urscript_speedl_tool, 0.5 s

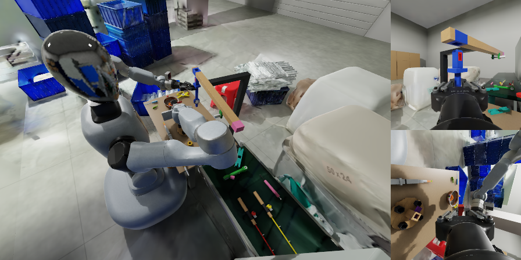R -148 661 786, -27 49 83, -25 -87 43, 18. L 5 648 949, 91 -8 -41, -41 0 -91, 20. Camera 1304, 0 76 65, 100 0 0

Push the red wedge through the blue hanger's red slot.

speedl(in_tool([-0.136, 0.254, 0.017, -0.68, -0.41, 0.28]), a=5) # right
rq_move(255) # right
speedl(in_tool([0.000, 0.000, 0.000, 0.00, 0.00, 0.00]), a=5) # left
rq_move(255) # left
